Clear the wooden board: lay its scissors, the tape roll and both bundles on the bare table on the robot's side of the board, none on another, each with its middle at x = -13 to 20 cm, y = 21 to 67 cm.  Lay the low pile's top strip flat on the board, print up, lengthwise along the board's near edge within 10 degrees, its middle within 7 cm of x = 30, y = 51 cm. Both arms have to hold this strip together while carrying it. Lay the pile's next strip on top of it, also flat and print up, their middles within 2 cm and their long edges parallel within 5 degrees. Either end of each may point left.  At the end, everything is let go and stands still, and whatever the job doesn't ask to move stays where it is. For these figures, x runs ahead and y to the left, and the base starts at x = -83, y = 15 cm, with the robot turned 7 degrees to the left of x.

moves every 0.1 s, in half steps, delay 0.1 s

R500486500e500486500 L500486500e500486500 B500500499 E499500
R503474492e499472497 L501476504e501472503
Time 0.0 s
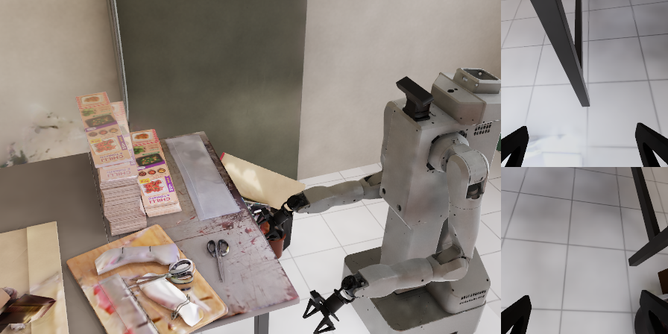C534 R509916724424562481465485593089e653884768 L553913591427559466468515594089e695884647 E500524

R503462492e499460497 L501464504e501460503
R499456496e499456497 L501458504e501456503
R499454496e499454497 L501458504e502454501
R499454496e499454497 L501456504e502454501
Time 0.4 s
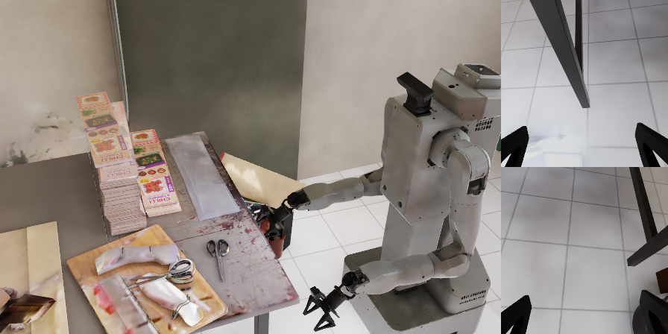C534 R509911724424562481465485593089e654879768 L553906591427559466468514594089e695879647 E500524

R500452494e499454497 L501456503e502454501
R500452494e499454497 L501456503e501454503
R499452496e499454497 L502458501e501454503
R499452496e499454497 L501456503e502452501
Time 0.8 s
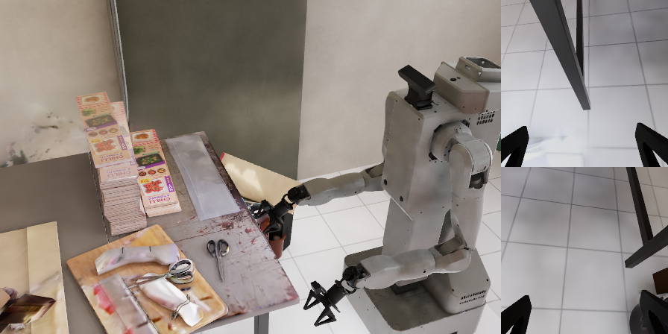C534 R509904724424562481465485593089e654872768 L553899591426559466468514594089e695872647 E500524

R501454496e501454498 L501456504e502452501
R501454496e501454498 L501458503e501454503
R499454496e499454497 L502458501e502454501
R499452496e499454497 L501458503e501454503
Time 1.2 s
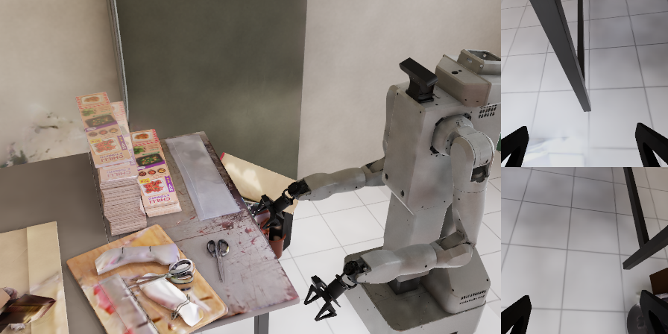C534 R509897724424562481465485593089e654865768 L553892591426559466468514594089e695865647 E500524

R499452496e499454497 L501458503e501452503
R501452496e501454498 L501458504e501452503
R501452496e499454497 L501456504e502452501
R501454496e499454497 L501458503e502454501
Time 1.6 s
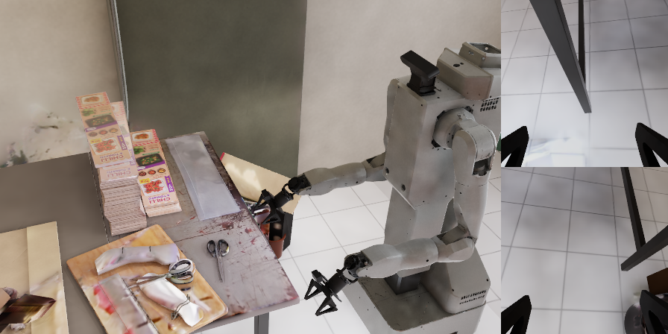C534 R509890724424562481465485593089e654858768 L553885591426559466468514594089e695858647 E500524

R499454496e499454497 L502458501e501454503
R499454496e499454497 L501458503e501454503
R499452497e499454497 L501458504e501454503
R501452498e501454498 L501458503e502454501
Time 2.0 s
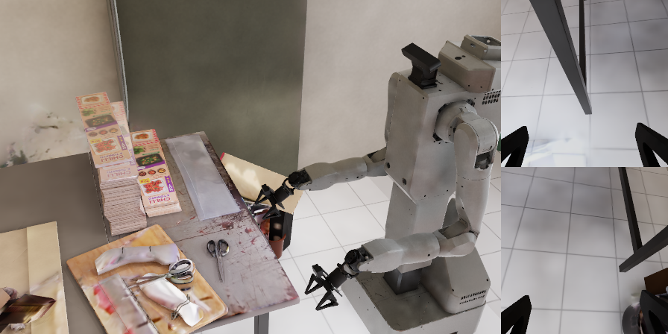C534 R509883724424562481465485593089e654851768 L553878591426559466468514594089e695851647 E500524

R501452496e501452498 L501458503e502452501
R499454496e498452499 L501456503e501452503
R499452497e498454499 L501456503e501454503
R499452497e498454499 L501458504e501454503
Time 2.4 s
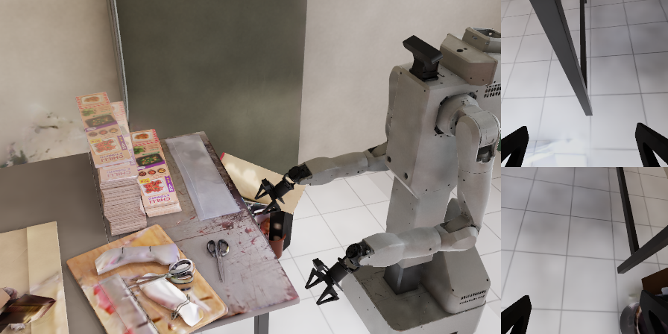C534 R509875724424562481465485593089e654844768 L553871591426559466468514594089e695844647 E500524

R501454498e501454498 L501458504e502454501
R501454498e501454498 L501458503e502454501
R501452498e501454498 L501458503e501454503
R499452497e499454497 L501458503e501454503
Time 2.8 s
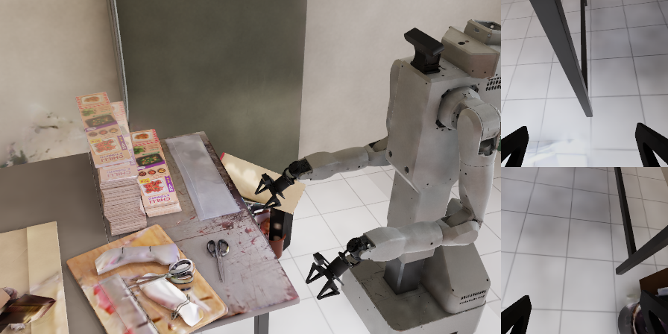C534 R509869724424562481465485593089e654837768 L553864591426559466468514594089e695837647 E500524

R499452497e499452497 L501458503e502454501
R499454496e498452499 L501458503e502452501
R501454496e500452500 L501456503e502454501
R501452498e500454500 L501456503e501454503
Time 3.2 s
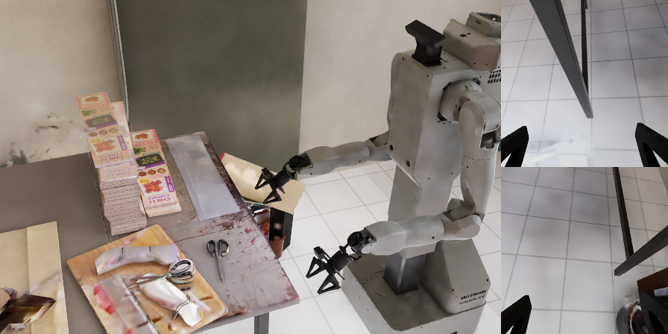C534 R509861724424562481465485593089e654830768 L553857591426559466468514594089e695830647 E500524

R501452498e499454497 L501458503e501454503
R499454497e499454497 L501458503e502454501
R499454497e499454497 L501458503e502454501
R499452497e498454499 L501458503e501454503
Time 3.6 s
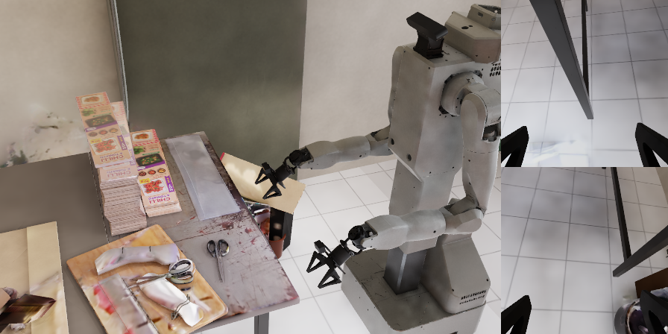C534 R509855724424562481465485593089e654823768 L553850591426559466468514594089e695823647 E500524

R501452498e500454500 L501458503e501454503
R501454498e501454498 L501456503e501454503
R501454496e501452498 L501458503e502452501
R499452496e499452497 L501458503e502452501
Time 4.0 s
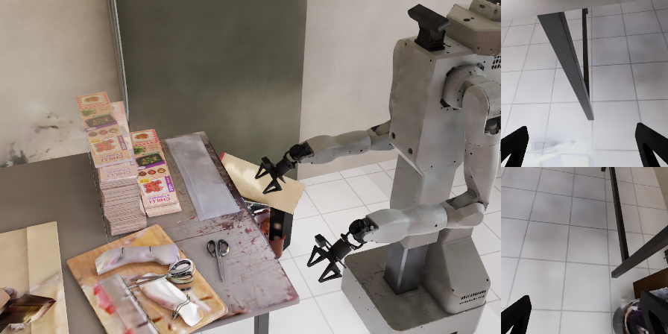C534 R509848724424562481465485593089e654816768 L553843591426559466468514594089e695816647 E500524

R499452497e498454499 L501456503e501454503
R499452497e499454497 L501456503e501454503
R501454498e501454498 L501458504e501454503
R501454498e501454498 L501458503e502454501
